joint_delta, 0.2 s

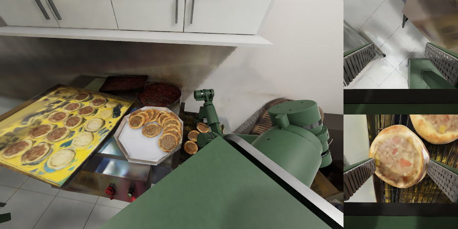R joints 137 -92 120 68 -25 -109 12, 448 -609 17, -1 -1 -100, 65 76 -2, 85. L joints -119 -82 109 -140 -22 147 -36, 446 430 268, 30 -2 -95, -1 -100 2, 85. Torso joints 337. Base. Head -36 45. Camera 99 -35 792, 57 -42 -71, -59 -81 0

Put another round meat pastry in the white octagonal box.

R512488460470455487532499 B500500500
